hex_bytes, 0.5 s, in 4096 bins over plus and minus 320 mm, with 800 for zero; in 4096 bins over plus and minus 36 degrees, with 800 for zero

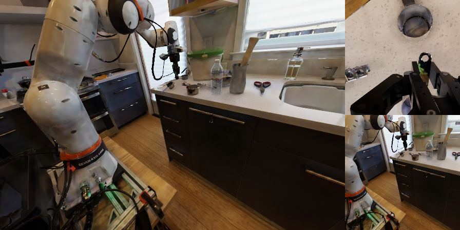R 3 236 964, 0 100 2, -24 -1 97, 17. Camera 314, -7 50 86, 99 13 0

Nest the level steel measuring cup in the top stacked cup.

80771E79C803800809FFC
